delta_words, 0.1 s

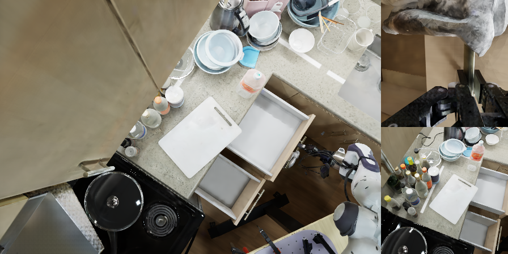R 591 1519 19, -77 51 39, -42 -86 30, 13. Camera 1436, 0 100 8, 100 0 0

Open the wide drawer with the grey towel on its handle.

R right 15 up 7 near 11 ccw 1 open 21
